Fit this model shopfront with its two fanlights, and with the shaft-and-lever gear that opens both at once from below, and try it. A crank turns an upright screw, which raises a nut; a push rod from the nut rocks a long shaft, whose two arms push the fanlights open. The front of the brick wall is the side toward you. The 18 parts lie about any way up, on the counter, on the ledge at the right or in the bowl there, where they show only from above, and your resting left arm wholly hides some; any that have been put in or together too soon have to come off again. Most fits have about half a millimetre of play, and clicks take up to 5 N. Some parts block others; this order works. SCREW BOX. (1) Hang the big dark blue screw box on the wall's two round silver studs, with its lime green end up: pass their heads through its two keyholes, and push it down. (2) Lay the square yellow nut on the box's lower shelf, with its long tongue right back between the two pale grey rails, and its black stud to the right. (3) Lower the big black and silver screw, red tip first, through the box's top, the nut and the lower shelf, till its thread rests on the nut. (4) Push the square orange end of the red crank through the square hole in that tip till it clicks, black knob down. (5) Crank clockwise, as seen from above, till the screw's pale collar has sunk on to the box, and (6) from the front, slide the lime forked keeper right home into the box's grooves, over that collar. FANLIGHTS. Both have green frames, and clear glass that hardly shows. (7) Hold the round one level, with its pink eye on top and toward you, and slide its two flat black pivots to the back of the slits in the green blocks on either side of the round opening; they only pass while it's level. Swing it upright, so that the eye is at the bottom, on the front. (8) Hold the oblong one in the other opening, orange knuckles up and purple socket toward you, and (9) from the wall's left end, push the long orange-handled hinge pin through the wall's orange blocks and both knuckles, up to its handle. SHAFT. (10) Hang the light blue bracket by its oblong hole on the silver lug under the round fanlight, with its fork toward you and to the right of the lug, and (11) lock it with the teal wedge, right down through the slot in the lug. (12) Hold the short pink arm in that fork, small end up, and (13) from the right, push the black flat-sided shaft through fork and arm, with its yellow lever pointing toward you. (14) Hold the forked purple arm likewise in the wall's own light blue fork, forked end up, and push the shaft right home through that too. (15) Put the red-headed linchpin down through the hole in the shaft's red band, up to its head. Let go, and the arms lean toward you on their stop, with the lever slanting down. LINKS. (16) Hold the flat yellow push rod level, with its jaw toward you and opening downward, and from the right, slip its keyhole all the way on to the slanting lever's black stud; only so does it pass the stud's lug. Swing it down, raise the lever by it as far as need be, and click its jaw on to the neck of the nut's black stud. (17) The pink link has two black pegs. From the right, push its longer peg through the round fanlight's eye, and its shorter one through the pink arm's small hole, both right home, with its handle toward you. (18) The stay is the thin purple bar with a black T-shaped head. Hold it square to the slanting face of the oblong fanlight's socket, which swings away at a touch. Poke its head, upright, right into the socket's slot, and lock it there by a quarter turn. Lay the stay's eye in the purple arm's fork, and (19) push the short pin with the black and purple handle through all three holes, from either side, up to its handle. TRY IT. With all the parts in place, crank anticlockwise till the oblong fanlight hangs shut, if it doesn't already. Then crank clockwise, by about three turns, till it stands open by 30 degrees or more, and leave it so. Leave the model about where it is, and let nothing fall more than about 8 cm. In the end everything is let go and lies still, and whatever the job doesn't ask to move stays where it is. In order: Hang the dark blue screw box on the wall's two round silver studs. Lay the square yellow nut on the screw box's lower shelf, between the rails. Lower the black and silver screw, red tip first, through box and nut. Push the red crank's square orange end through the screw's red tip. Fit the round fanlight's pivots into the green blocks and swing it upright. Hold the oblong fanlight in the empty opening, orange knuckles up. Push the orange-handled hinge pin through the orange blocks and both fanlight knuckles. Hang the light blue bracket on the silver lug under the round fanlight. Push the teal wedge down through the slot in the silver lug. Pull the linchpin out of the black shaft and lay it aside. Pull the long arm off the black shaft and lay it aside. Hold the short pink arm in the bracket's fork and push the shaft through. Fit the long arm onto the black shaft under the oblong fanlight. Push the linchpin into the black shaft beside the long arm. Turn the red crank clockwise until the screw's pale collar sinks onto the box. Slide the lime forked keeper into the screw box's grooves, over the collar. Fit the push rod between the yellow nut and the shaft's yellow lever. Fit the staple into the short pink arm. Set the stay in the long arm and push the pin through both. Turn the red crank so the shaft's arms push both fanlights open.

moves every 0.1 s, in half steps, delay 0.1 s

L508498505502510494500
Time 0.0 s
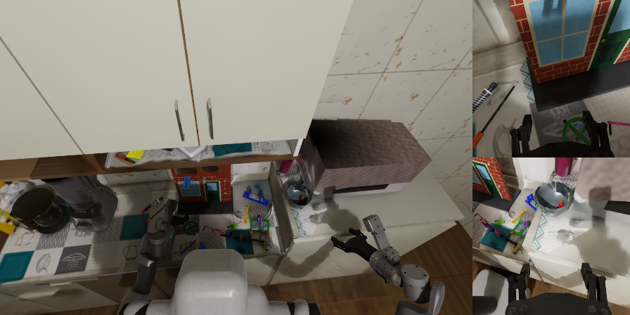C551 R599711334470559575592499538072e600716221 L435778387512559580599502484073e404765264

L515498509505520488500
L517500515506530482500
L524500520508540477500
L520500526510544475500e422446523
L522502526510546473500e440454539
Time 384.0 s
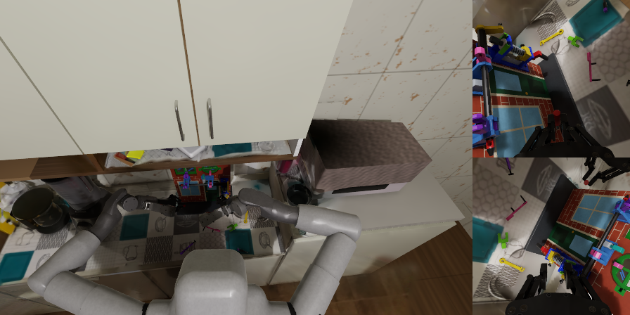C551 R487737375462583540450445567024e588682325 L443754389578556528484561422009e368701296

L488392529514510453492e505520510
L490426527510510459492e512526525
L496454528509510463492
L496490524504506474492
L496508522501504484492
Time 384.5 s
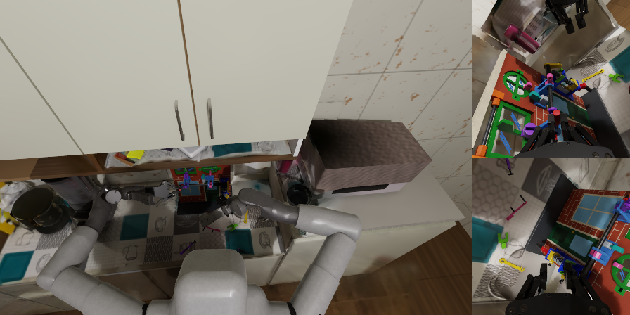C551 R487737375462583540450445567024e588682325 L442735396595521524502571429009e370705301

L498518518501502494492
L498524520
L499514512
L500506504
hold
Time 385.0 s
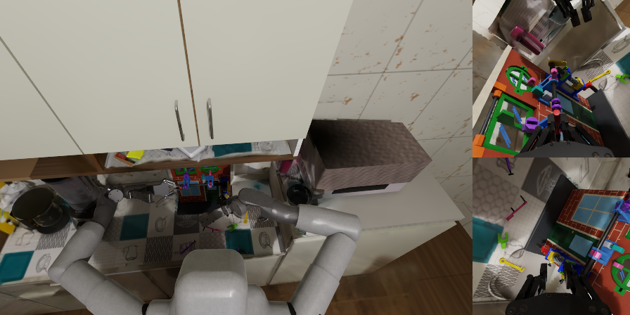C551 R487737375462583540450445567024e588682325 L442738399596518523504571430009e373707306

hold
hold
L500504500504502500492
L500508502508502499492
L500506502
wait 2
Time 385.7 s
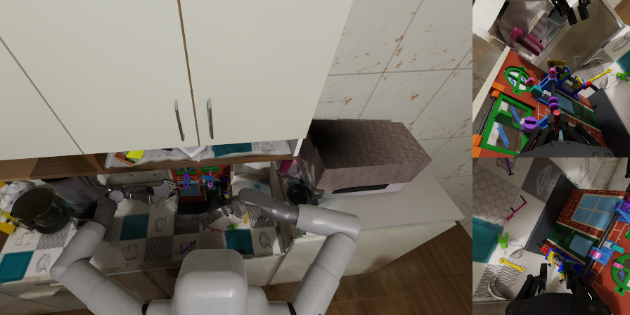C551 R487737375462583540450445567024e588682325 L442739399596517523503573432009e374708306

hold
hold
hold
hold
L498500500
L498500502
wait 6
L500502502
L500504504
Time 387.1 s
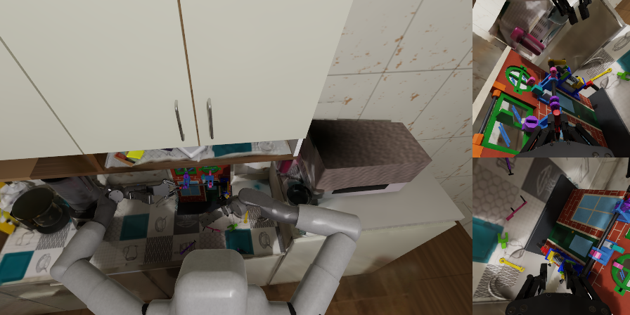C551 R487737375462583540450445567024e588682325 L442739400596517523504573432009e374708307

L500506504
L499504506
L500504504
L500506504
L500506504
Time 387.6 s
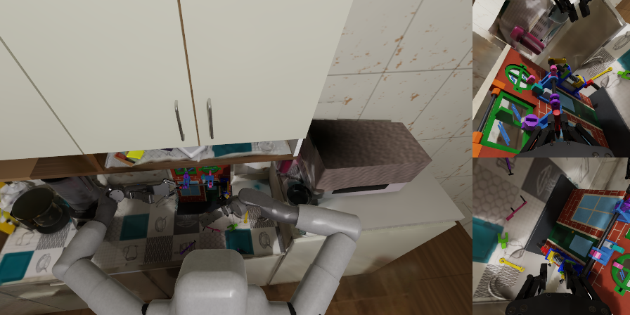C551 R487737375462583540450445567024e588682325 L442740401596516523504573432009e375709308

L500504504e504516502
L500504502e502516500
hold
hold
hold
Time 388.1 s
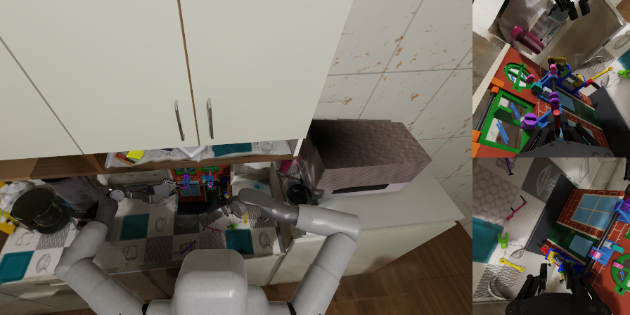C551 R487737375462583540450445567024e588682325 L442741401596516523504573432009e375711308

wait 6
L498504504
L497508508
L497510510
L497512508
L498508504
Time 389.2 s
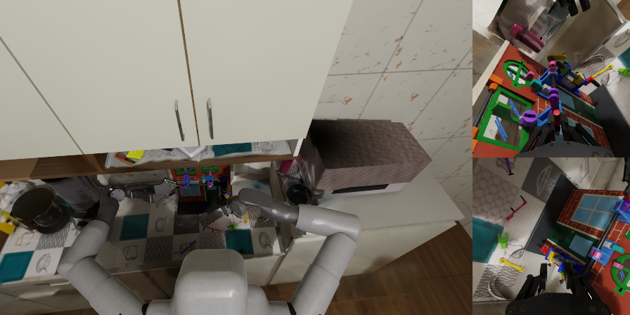C551 R487737375462583540450445567024e588682325 L441742403596516523504573432009e376712309

L498506500
L498506500
L498504500
L498504500
L498504500
L498504500
L498504500
L498504500
L498504500
L498504500
L498504500
L498504500
L498504500
L498504500
L498504500
L498504500
L498504500498500502514
L496504500498500502510
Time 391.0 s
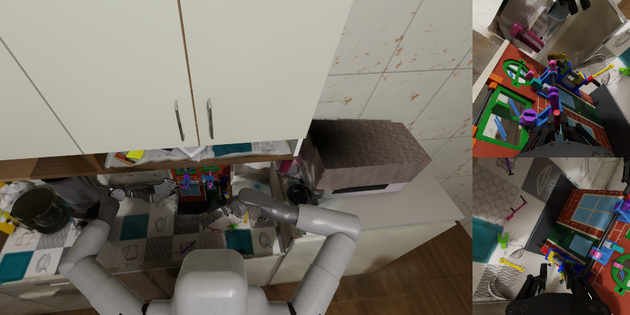C551 R487737375462583540450445567024e588682325 L441743403596516523504573432010e377712310

L496502498500500502507
L500492500
L494492498
L488492497
L478490496
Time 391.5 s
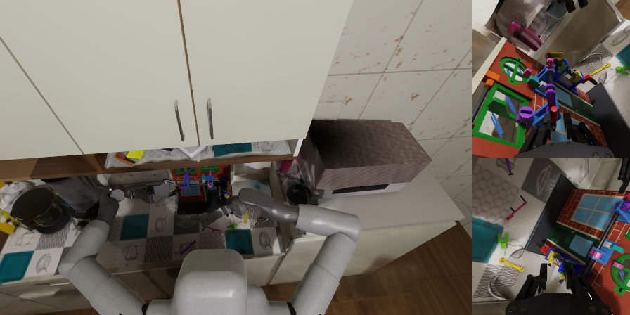C551 R487737375462583540450445567024e588682325 L440744403596518523503573431018e376712310

L472490496
L470488495e497508492
L470490495e497510492
L480492498
L492496501
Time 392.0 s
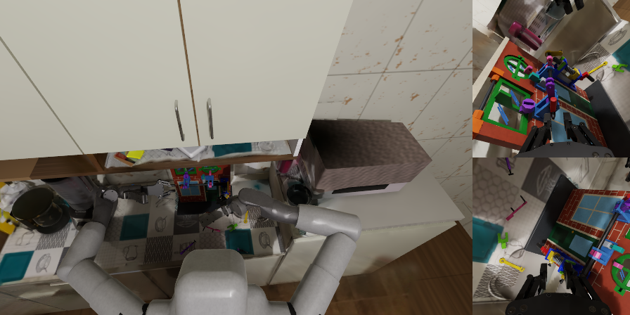C551 R487737375462583540450445567024e589683325 L434743401596518523503573432018e375713308

L498496500
L500496500
L500496500
L500496500
L500496500
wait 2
R506508502501506508508 L502504494491498493500
R510516505503512516508 L505510486483494487500
R516534503502520528506 L514528471472490478500
R518544506503524538500 L523538462462486469500
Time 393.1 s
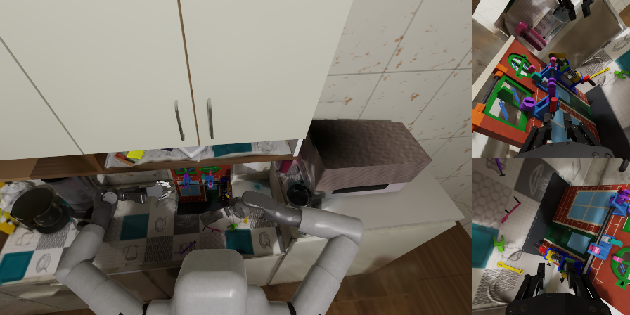C551 R488739377456576547464437569031e594690322 L435743399596510526514564425018e374714304

R522554504500526544500 L534548453457484466500
R520556506500528546500 L541548447457484464500
R517560507498526546500 L547548444457484464500
R516562505496524546500 L551550446457482464500
R517566509494526548500 L553546448459482464500
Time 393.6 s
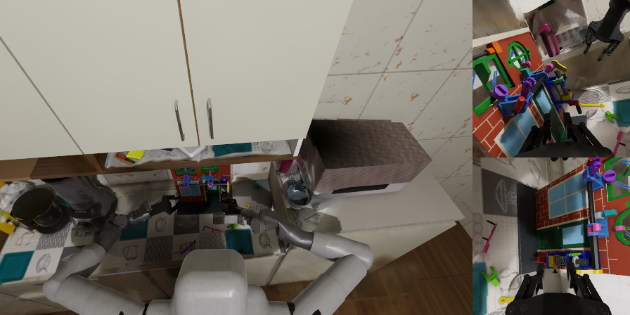C551 R492748381442554561506429570032e604709311 L443752390591492541541528413018e369716294

R515568511494524548500 L552544450459482464500
R517574515492524547500 L550540454457482464500
R517576515492524547500 L548540456457482464500
R513580515490522547500 L546538460457480466500e502524480
R511582515490522549500 L545538462457480468500e504528482
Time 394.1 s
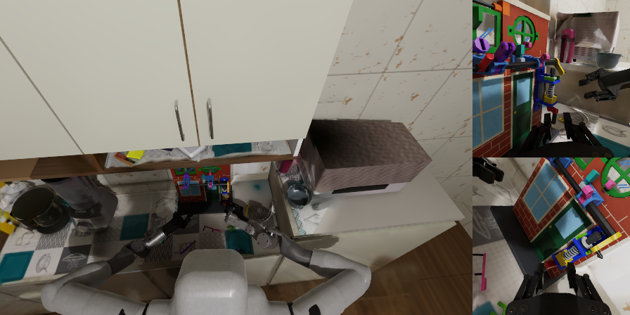C551 R495764387437525574555447565032e604727300 L455762379575484564560475424018e368720288

R508582519490522549500 L545534464457480466500
R507586517488522549500 L543532467457480468500
R502580518488522547500 L539528471460484473500
R496576518488520547500 L532522475466488477500
R491554517490518541500e437568485 L524516480475492484500
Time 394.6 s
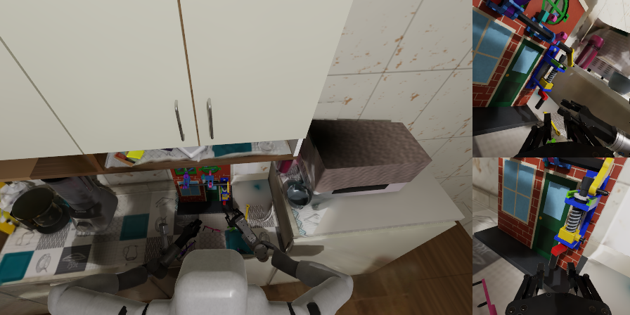C551 R496781393446504584583485554032e594744297 L464769373558493581559436451018e369725286

R487540517491516533500e441558485 L519512486483494489500
R484522523494510520500 L511508493491496493500
R482510527498504506500 L506504495
R490500519 L502504496
R495498508 L502502498
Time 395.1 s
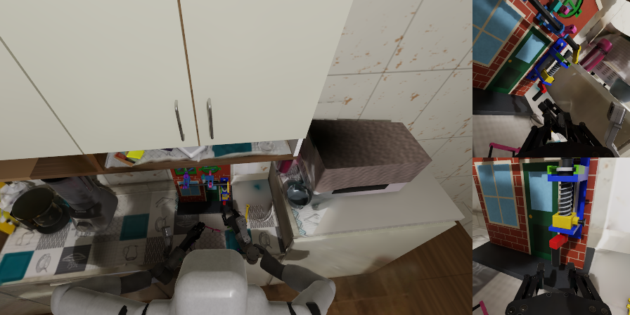C551 R493786398453499588588500547032e584753297 L466770371556496583557430458018e370726286

L502502498
hold
hold
R493498509
R488498519
R486498525
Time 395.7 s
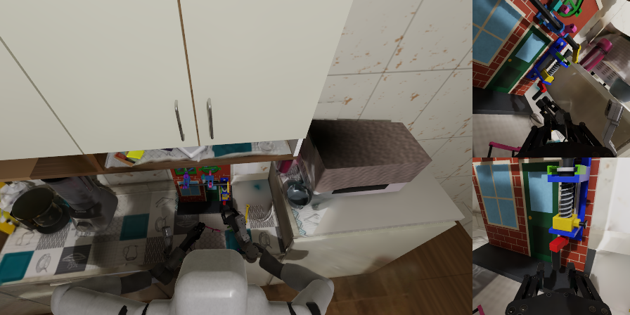C551 R492786400453499588588500547032e582753298 L466770371556496583557429458018e370727286

R488498525
R490498519500500500489
R493498515500500500489
R495500508500500500493
hold
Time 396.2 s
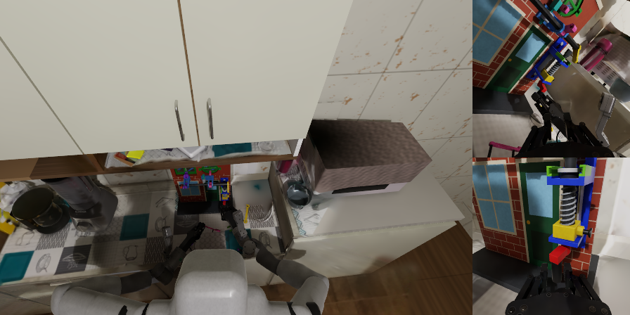C551 R489786404453499588588500547022e579754301 L466770371556496583557429458018e370727286

R500500502500500500493
R498500504500500500493
R498500502500500500490
R500500500500500500493
hold
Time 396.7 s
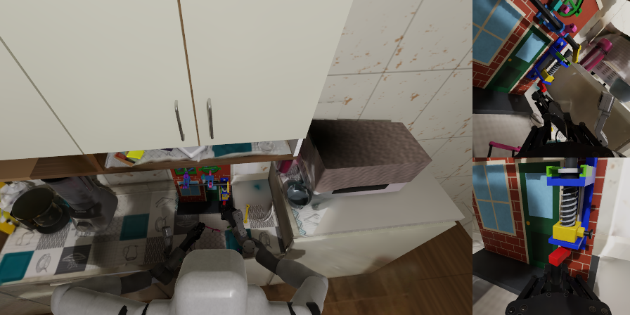C551 R489786405453499588588500547013e578754301 L466770371556496583557429458018e370727286

hold
hold
R500500500500500500505
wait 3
R488500501500498500490
R476498500
R475500506
R479500510
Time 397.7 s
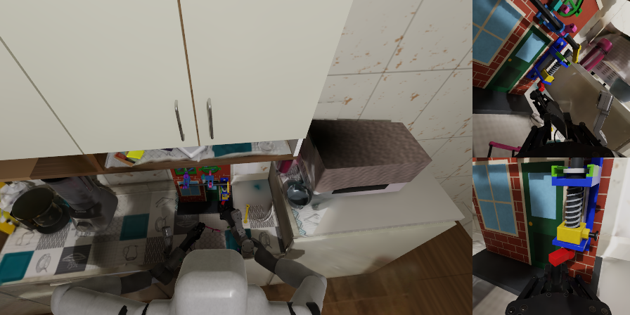C551 R486786405452499588588500548013e576754302 L466770371556496583557429458018e370727286

R483500517
R486500519
R492500521
R494502524502502500490
R502502526502502500506
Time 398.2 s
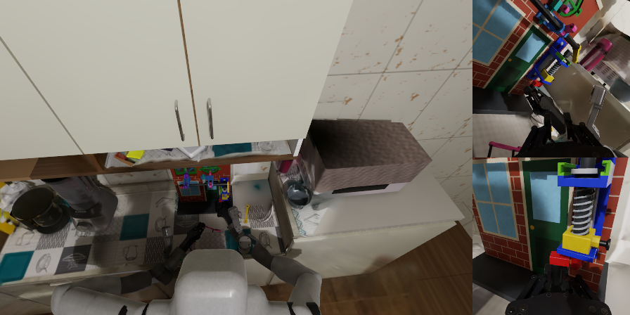C551 R484786409452499588588500548013e573754305 L466770371556496583557429458018e370727286

R508502527
R516502527500502498500
R520504526
R516504519
R515504515
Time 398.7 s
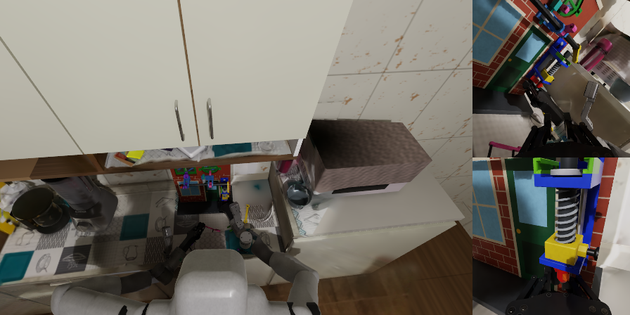C551 R487787416453499588588499547013e570754307 L466770371556496583557429458018e370727286

R511504511
R515506511498504498500
R519506512
R519506510
R523508508
